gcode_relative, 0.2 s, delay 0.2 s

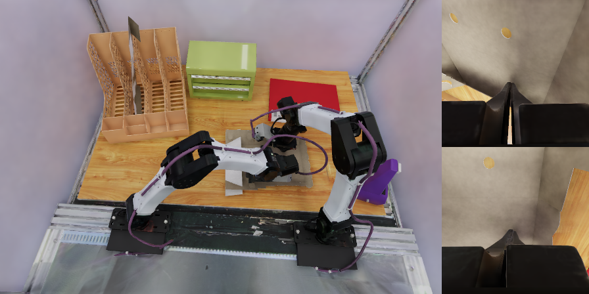R 314 -185 18, 0 24 -97, 100 6 1, 0. L 219 -54 16, 46 4 -89, -89 -5 -46, 0. Camera -197 22 895, 50 3 -87, 7 -100 0

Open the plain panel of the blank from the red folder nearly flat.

T1 G91 G1 X0.0 Y0.3 Z-0.6 A0.0 B0.2 C0.0 S0.0
T2 G91 G1 X-1.2 Y23.1 Z13.7 A0.1 B0.1 C0.0 S0.0
